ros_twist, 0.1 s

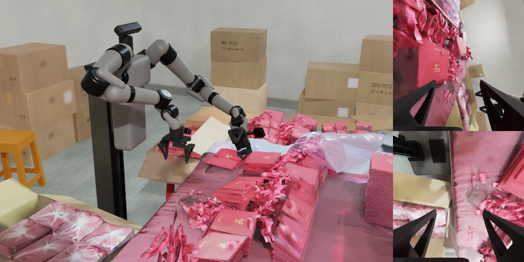R 300 -187 160, -1 -2 -100, 100 -2 -1, 89. L 515 -11 163, 27 -94 -19, -31 -27 91, 87. Camera 945 -1637 856, -34 88 -34, 93 36 0

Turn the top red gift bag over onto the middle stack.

finished: true
